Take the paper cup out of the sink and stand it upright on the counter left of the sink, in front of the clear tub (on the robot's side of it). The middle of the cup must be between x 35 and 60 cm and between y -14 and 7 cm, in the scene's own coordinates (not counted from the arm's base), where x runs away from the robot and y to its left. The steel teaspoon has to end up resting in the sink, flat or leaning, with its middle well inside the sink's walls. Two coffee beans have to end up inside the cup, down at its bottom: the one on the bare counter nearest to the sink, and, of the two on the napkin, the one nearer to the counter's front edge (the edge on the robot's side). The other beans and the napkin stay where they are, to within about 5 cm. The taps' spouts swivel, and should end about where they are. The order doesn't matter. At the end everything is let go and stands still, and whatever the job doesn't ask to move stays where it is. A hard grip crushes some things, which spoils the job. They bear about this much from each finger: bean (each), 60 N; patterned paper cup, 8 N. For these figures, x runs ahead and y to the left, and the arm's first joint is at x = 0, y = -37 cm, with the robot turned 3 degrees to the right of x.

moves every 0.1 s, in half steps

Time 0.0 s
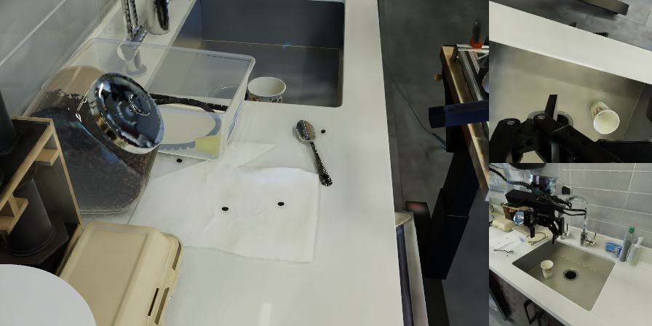C540 R563582547508599491511490401088e671503517

R494508482500512500460
R490516463502524500460
R481528438502534502460
R477538419503538503460
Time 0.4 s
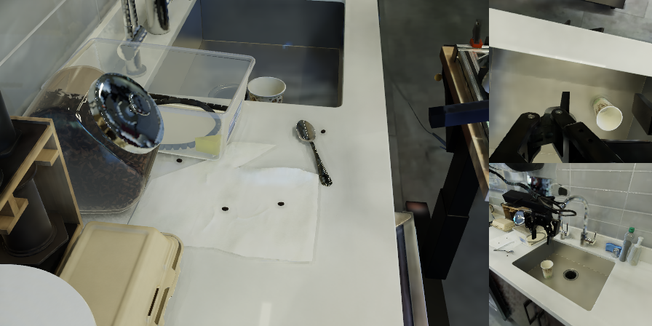C540 R561584543508599491500491400060e671503516

R478542415503538503467
R480544414503536503477
R480544414501534504486
R478544413501532504500
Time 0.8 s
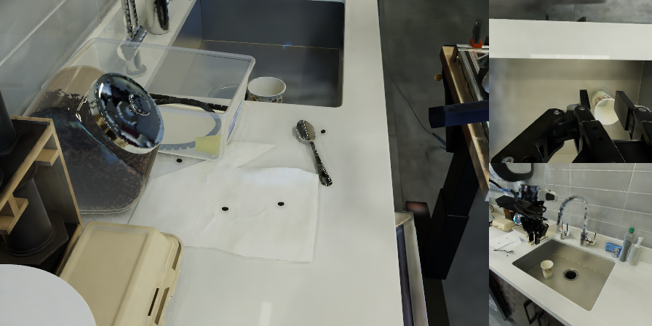C540 R557589530506600492484493402032e670503514

R486534433501524504500
R484534433502524502500
R481534428500526502500
R477538417500528502500
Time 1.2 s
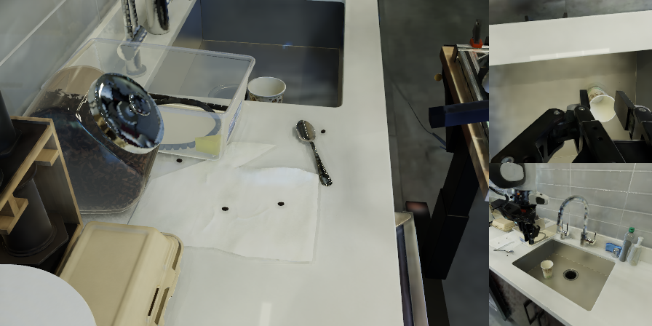C540 R554593519504600492472494404032e669503513

R482532434500522502500
R482534433500524500500
R481534428500528500500
R477536419500532498500
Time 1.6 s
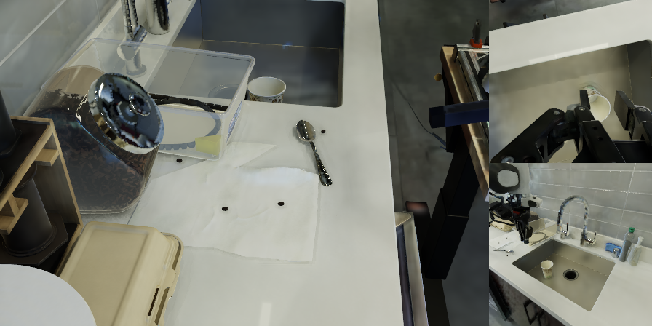C540 R551598509504600493461495408032e666502512

R482530433500526498500
R481530430498526498500
R475528427498530498500
R471528418497534497500
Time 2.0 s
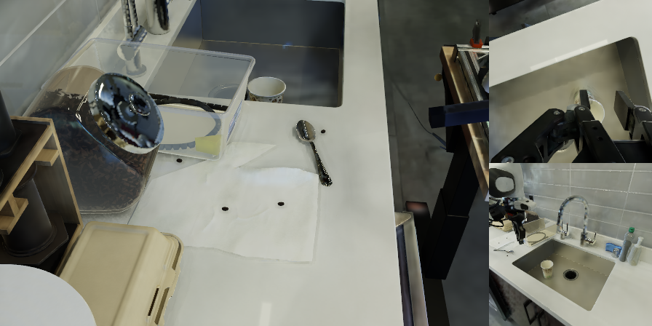C540 R548602498504600493449496414032e661502511

R474522433498526498500
R473522428497526497500
R472524424497530495500
R468526413497534495500
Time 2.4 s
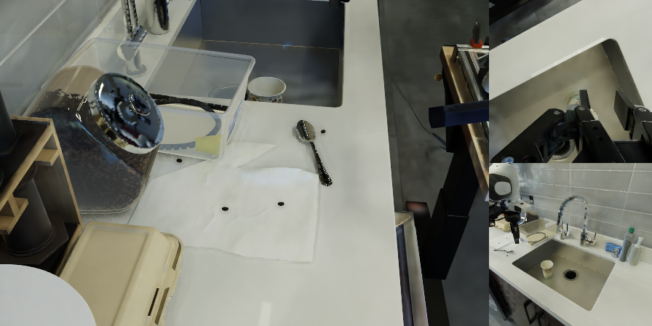C540 R545606488504600492438496421032e656502510

R474520431497526495500
R473524428497528497500
R472526424497530497500
R470528413497534497500
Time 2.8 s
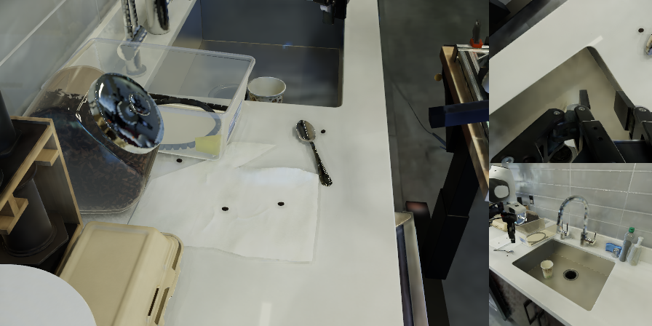C540 R542609477504599491428497431032e650502509

R477522429497526497500
R476526425497528495500
R474528423497530495500
R472532414497534497500
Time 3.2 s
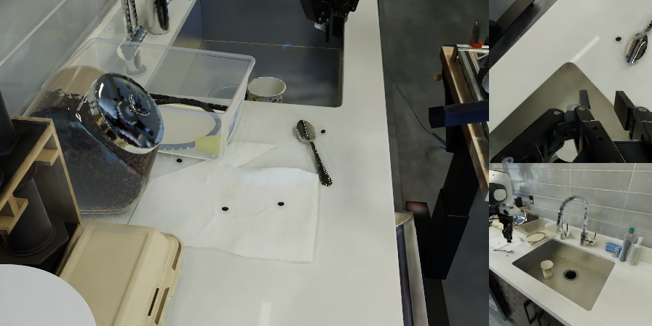C540 R540613466505599489419497441032e643503508

R477526429497526497500
R477530429498526498500
R475532429498528498500
R471538420500532498500
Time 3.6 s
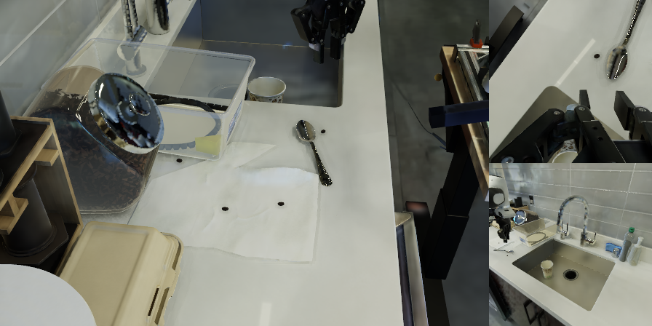C540 R537618455504599487412498453032e636505506

R475532435500524498500
R476538433500526498500
R475540435500528498500
R475542435502528498500
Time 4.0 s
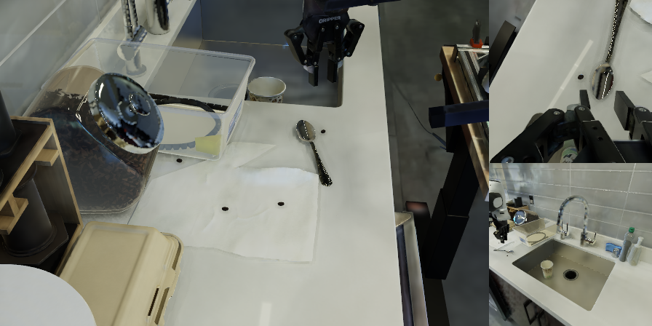C540 R535623445503599487406498465032e629507504

R479540440502526498500
R482540451500522498500
R483536466500518498500
R487534477500514498500
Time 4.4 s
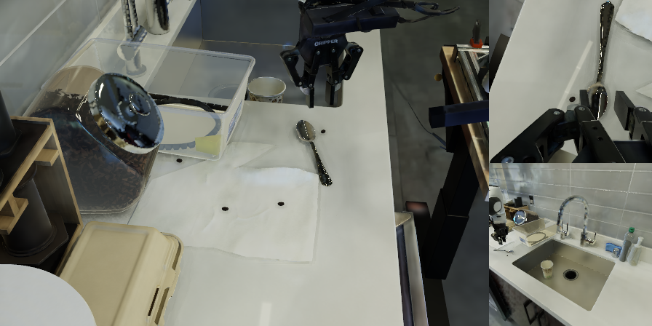C540 R533629438503599486403500475032e623510502

R487528483500512500500
R489524485502510500500
R490520488502508500500
R492518488502508500500
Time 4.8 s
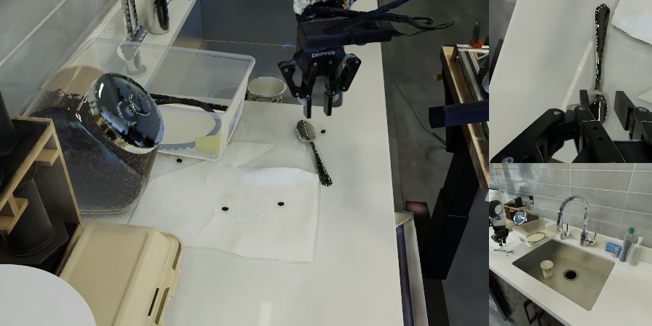C540 R533632436504599486402500479032e619511502

R492518490502508500500
R492518490502508502500
R493514494
R492508498
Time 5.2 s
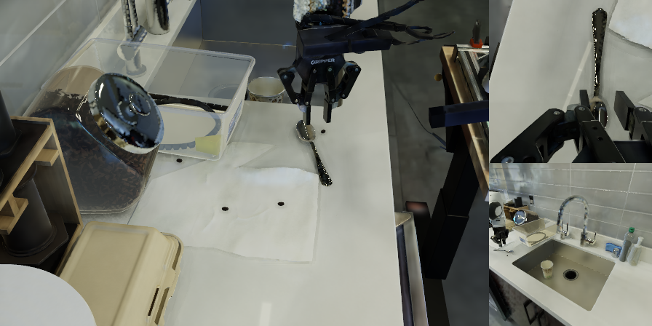C540 R532634435503599486402500481032e618512501

R494504501
R493502503
R495502503
R495502503
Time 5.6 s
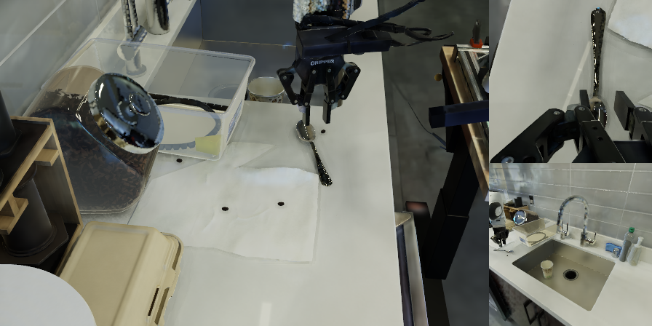C540 R532635435503599486402500482032e618512501

R496502501
hold
hold
hold
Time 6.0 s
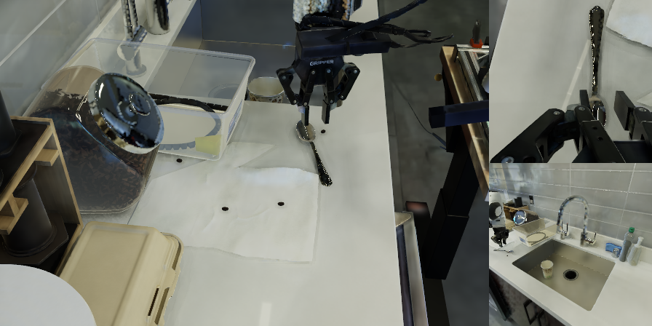C540 R532635435502599487402500482032e618513501

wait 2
R501510496
R500520492
R501534488500498498500
R501546486
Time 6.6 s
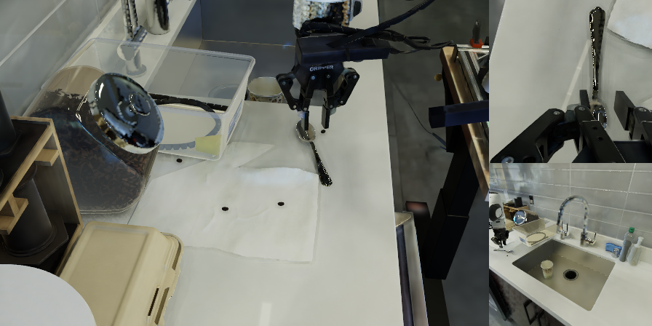C540 R532638434502599487402500482032e616514500

R501550486
R499548485
R499540487
R498532489
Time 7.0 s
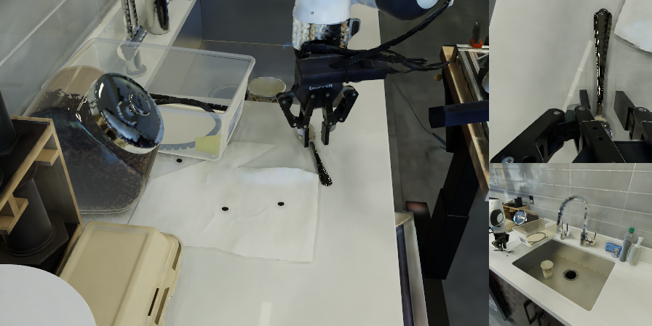C540 R532645432503599487402500481032e612516499

R497524493
R499518496
R498512500
R498508500
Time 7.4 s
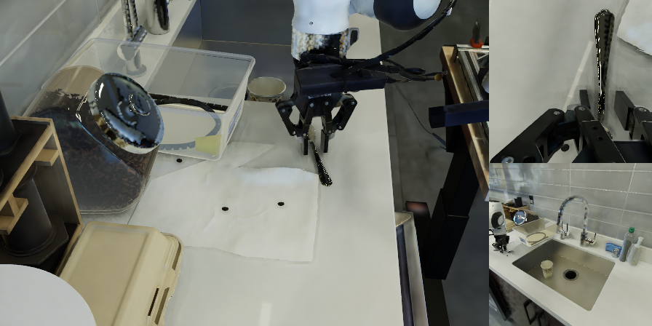C540 R532648431503599487402501481032e610518498

R500504502
hold
R500500502500498500468
R500498502500498500468
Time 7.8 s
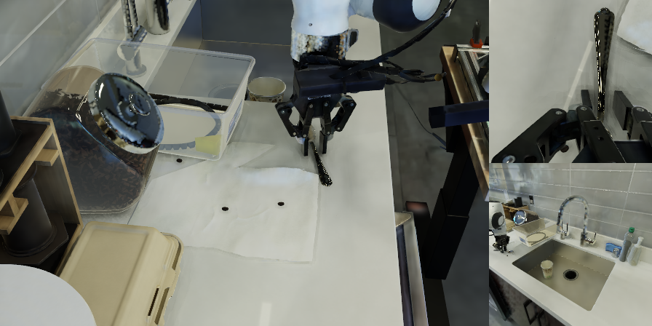C540 R532648431503599487402500481024e610518498

R500498502500498500471
R500500500500498500481
R502500500500498500490
R502500500500498500494
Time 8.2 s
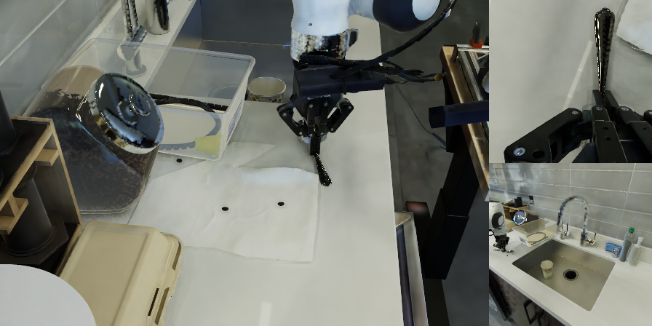C540 R532648431503599487402500481007e610518498

R502500500500498500494
R502500500500498500494
hold
hold
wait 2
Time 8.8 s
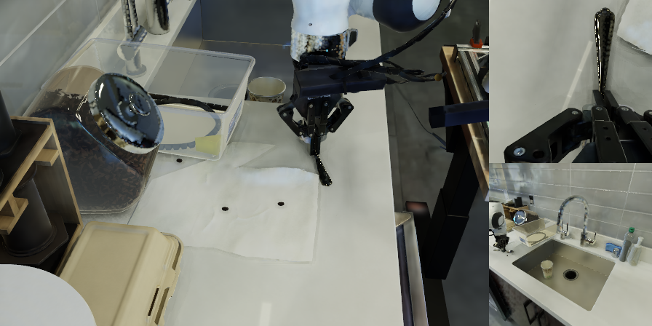C540 R532648431503599487402500480007e610518498

R502488502
R502478502
R501452506
R499426512
R503430513
R508444512
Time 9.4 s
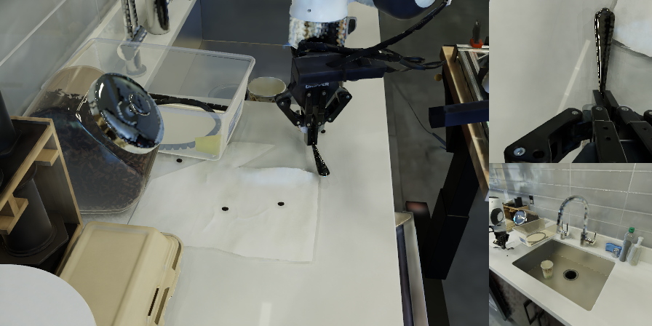C540 R530642432501599487402499480007e612516498

R512466509
R515482507
R515490507
R511492507
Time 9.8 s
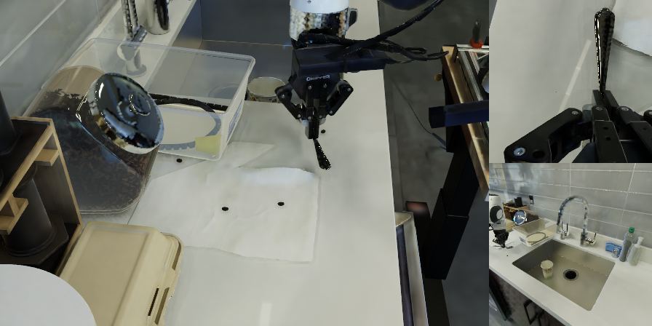C540 R531640432502599487402500480007e614515499

R509492506
R507494504
R508496502
R506498501
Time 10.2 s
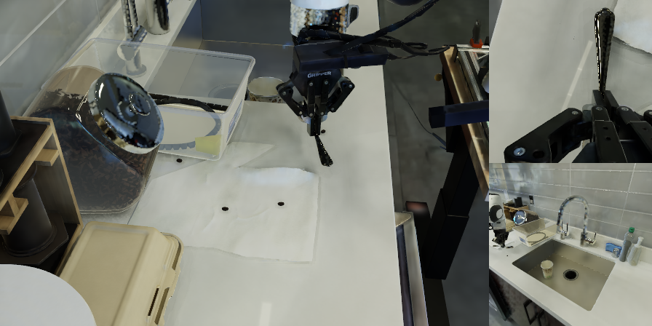C540 R531639433503599487402501480007e614515499

hold
hold
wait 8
R498478516
R498454534
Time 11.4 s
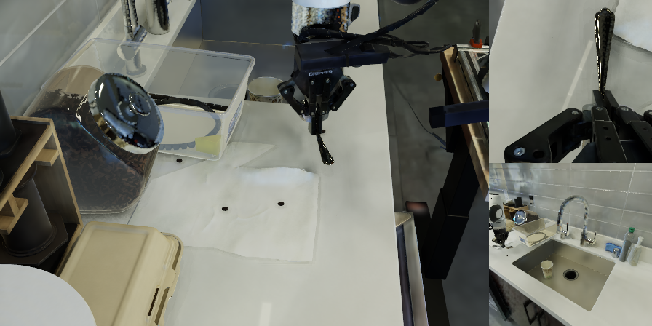C540 R531638434503599487402500481007e616514500

R500450564
R508456586
R513468599
R516482575
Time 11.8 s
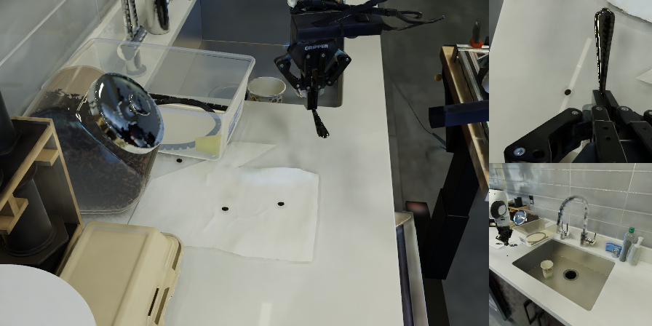C540 R530632444502599486402500481007e621511503

R516492577
R515498579
R512500593
R509500572
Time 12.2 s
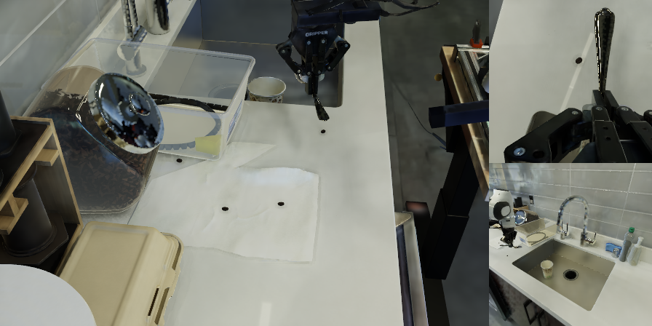C540 R532632456503599486402500481007e625508506

R508502574
R508504575
R507508588
R505504569
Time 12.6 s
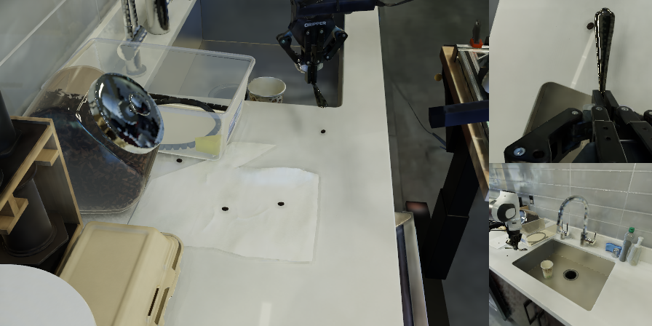C540 R533633467504599487402501481007e627507508

R503508570
R502512572
R502518584
R500514566
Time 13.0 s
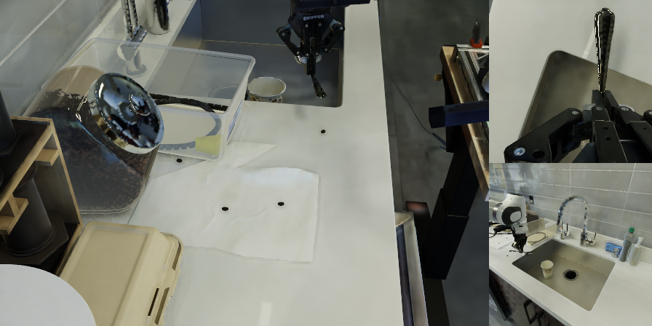C540 R533636478504599487402502481007e628507510

R497518567
R497524569
R497530579
R497524561
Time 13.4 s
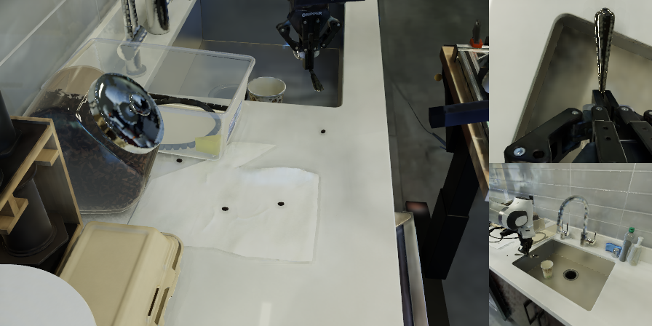C540 R534639489504599487402501481007e628507512

R494530562
R492538562
R490548572
R490542555
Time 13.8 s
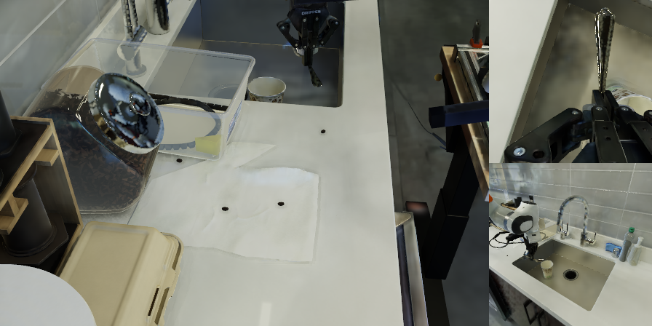C540 R534643499503599487402501481007e627507514

R487548559
R485554560
R485560568
R486550552
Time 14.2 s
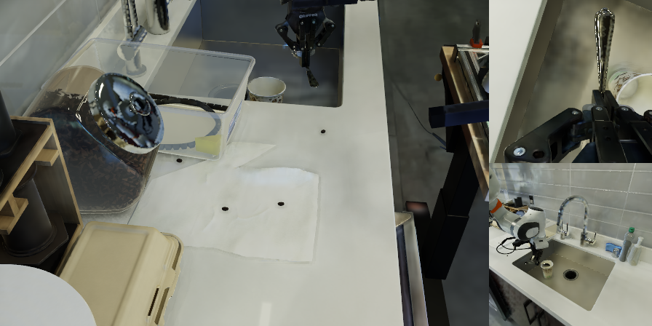C540 R534649508503599487402501481007e623509516

R486554554
R485558558
R483566566
R482554551
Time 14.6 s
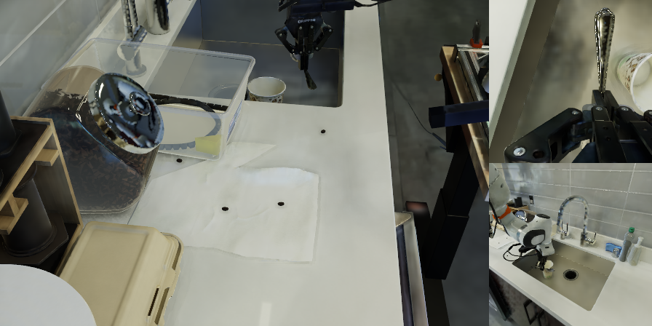C540 R534656517503599487402501481007e618511519

R480560553
R476564554
R474572564
R475560550
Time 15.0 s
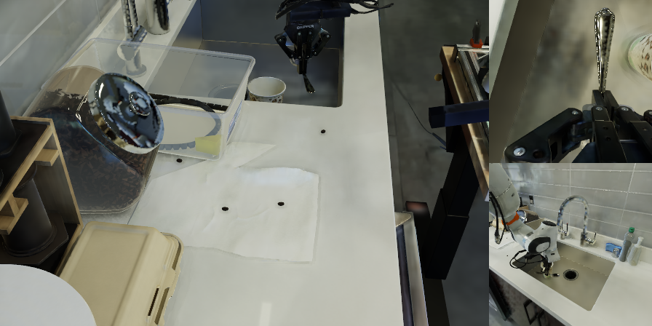C540 R534664525503599487402501481007e613515522

R474566552
R472572551
R473580557
R475568546
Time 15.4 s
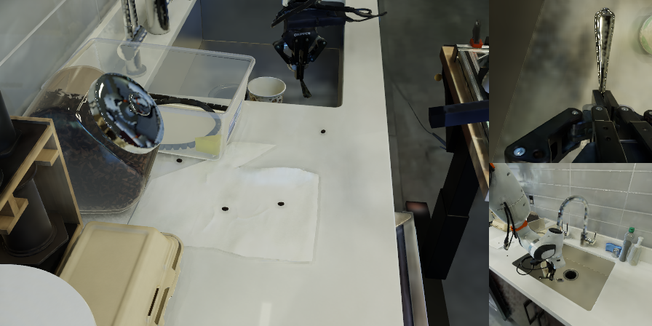C540 R534672532503599486402500481007e607519526

R475572538
R475570527
R477568521
R479564520
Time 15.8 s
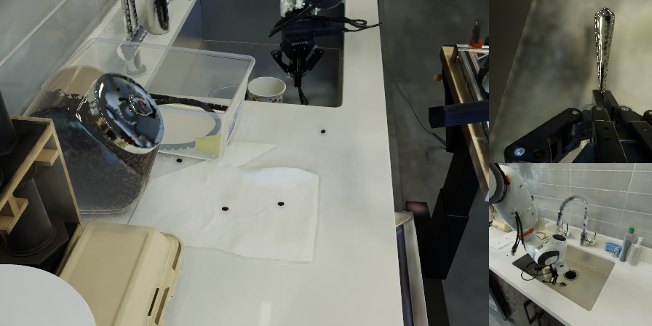C540 R533680536503599486402501481007e602524529

R479556520
R480548516
R481542512
R481538510
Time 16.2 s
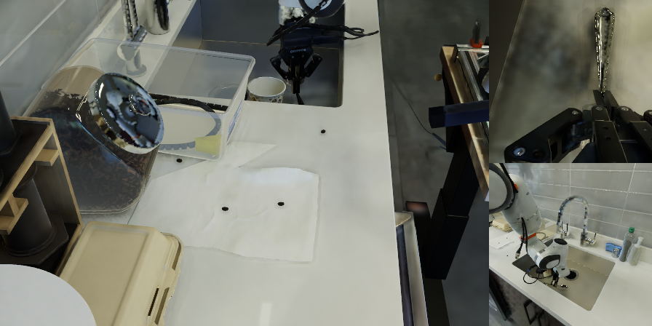C540 R533685537503599486402501481007e599528530

R484536509
R484536509
R486536507
R486532507
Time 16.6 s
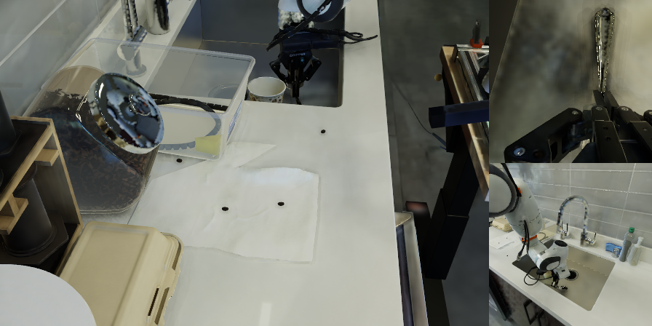C540 R533687537503599486402501481007e597530531

R486526507
R484520507500498502515
R484518507500498502515
R486516507500498502514
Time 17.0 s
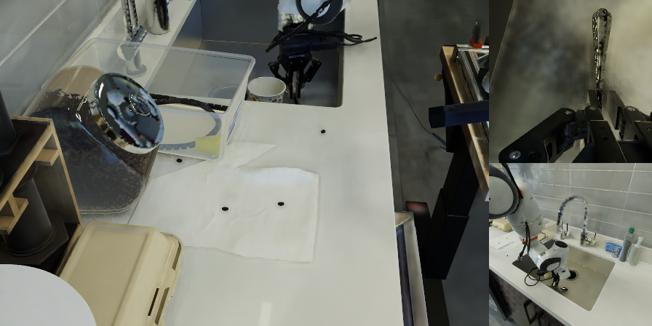C540 R532688537503599486402500481019e596531531

R489516506500500500505
R491514502
R496508501
hold
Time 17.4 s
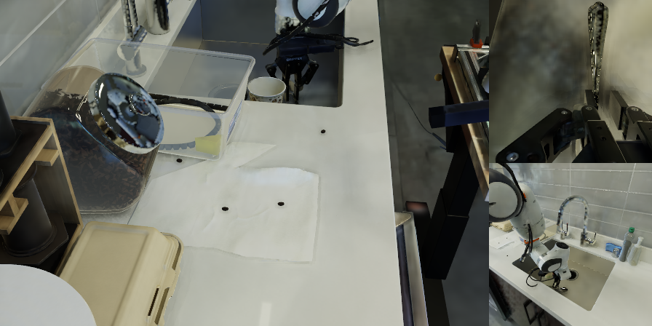C540 R531690538503599486402500481022e595533532

hold
R500500500
hold
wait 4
R502472498
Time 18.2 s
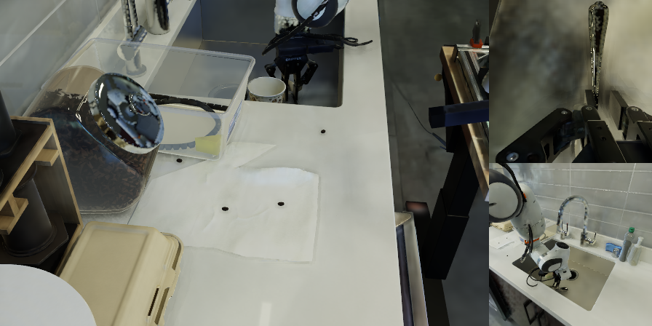C540 R530690538502599486402500481022e595533532

R502442498
R499410496488508497500
R497382493479518495500
R492374488468524495500
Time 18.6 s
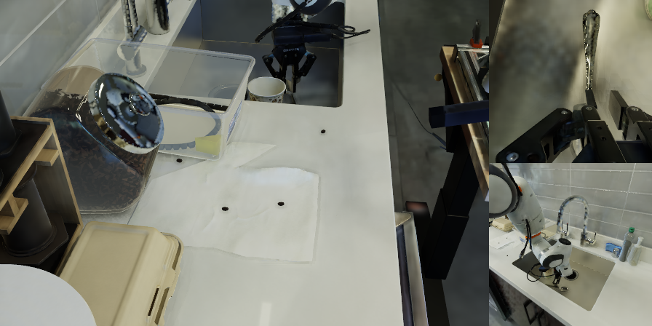C540 R528682537502598480401500487022e598529532

R487378487464526496500
R486392480462528498500
R483406476462528498500
R485420468461528500500
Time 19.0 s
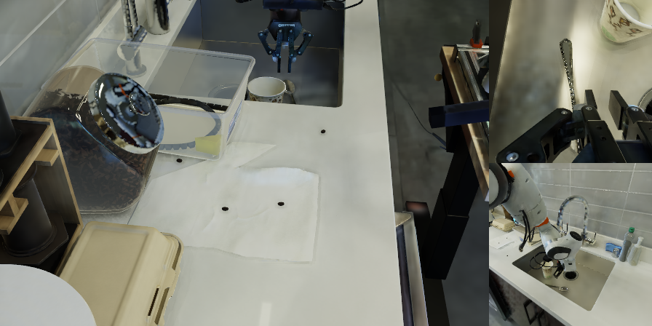C540 R524668536498593463400499502022e605524535

R483426466461528500500
R486434462461528502500
R486438462460528503500
R487452458462526506540
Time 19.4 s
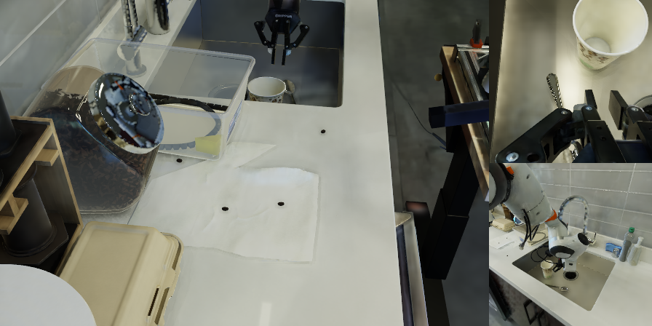C540 R520661531490584446402500518023e607523538

R489462459462526506540
R495472466472518504540
R503490470481512504540
R506502473487506501540
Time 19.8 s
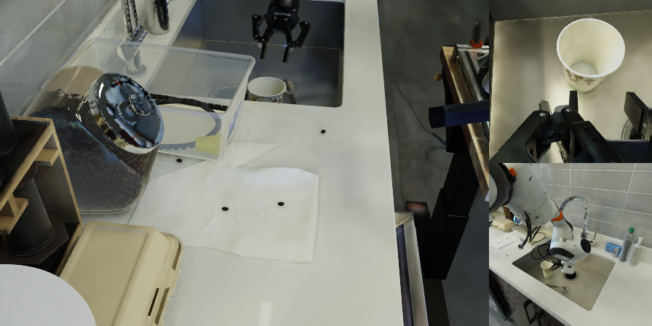C540 R518658527481575437404499528056e608523541

R508508471489504502536
R508508475492504500527
R507508479492504500518
R506508483494504501509
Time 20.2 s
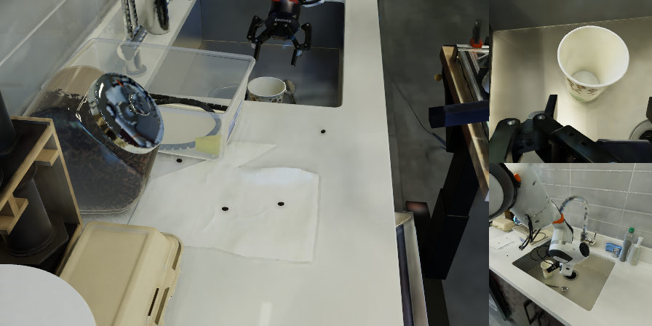C540 R517660524479572434405500530088e607525541

R503508484494506501500
R505506489496504501500
R506502493
R505498495
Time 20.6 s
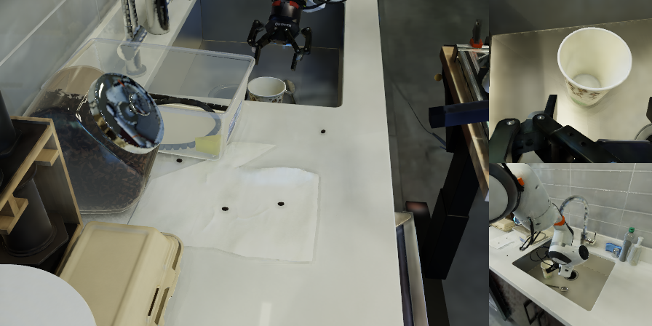C540 R517662523478571433405501531088e606526542

R505496497
R505494497
R507496497
R509496498
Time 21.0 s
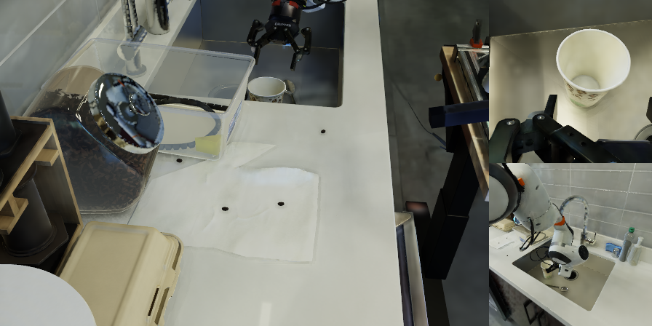C540 R517662522478570433405500532088e606526543

R509498498
R506496499
R504496499
R502494500
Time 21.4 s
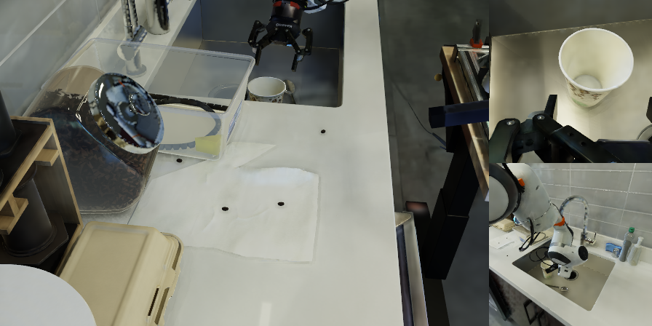C540 R518662522478571433405501532088e606526543

R502494500
R502494500
R502496500
hold
hold
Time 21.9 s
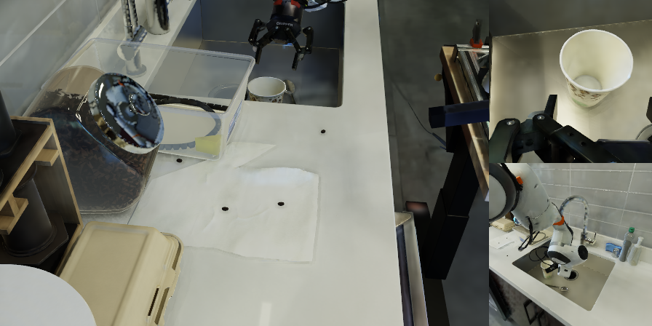C540 R518661522478571433405500532088e607525542

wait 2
R496520489
R493540478
R487560464
R481574455
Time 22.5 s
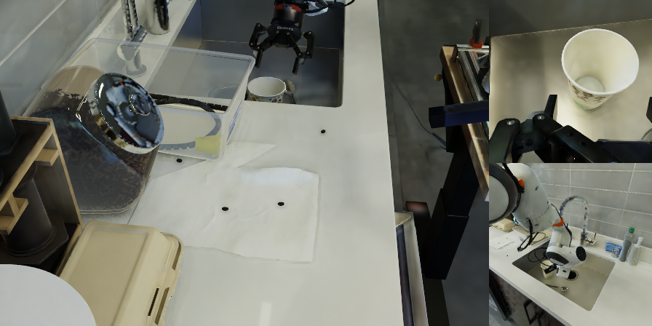C540 R518664520477571433405500532088e605526542

R478576452
R474570453
R468558460
R465550466
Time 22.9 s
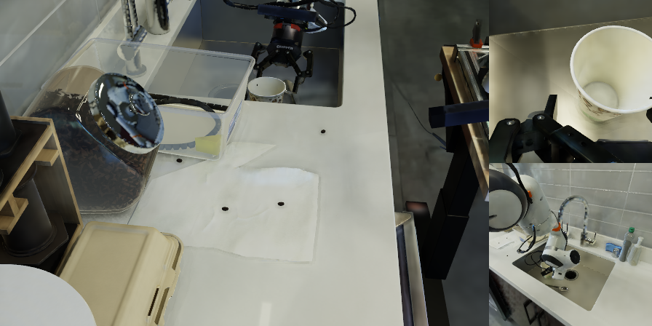C540 R518672513478571433405501532088e601531542

R467540474
R468534479
R470526485
R474522488
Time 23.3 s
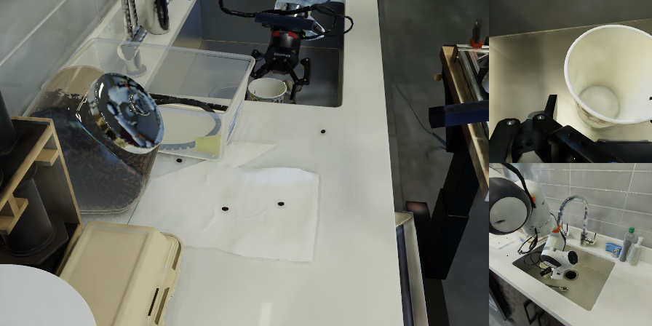C540 R516675510478571433405501532088e599533542

R475520492
R479518495
R479518495498502502489
R479518495498502502489
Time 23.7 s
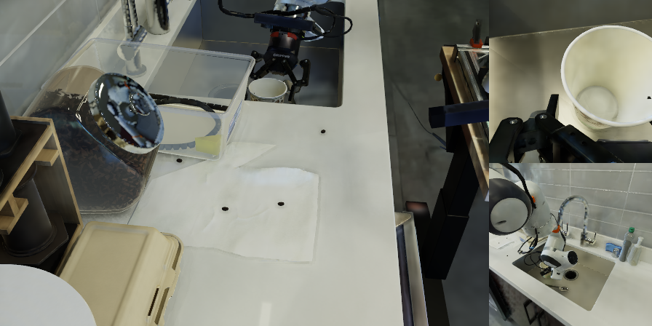C540 R516675510478571433405501532081e598534542

R480518496500500502491
R482516496
R488512497
R492508498
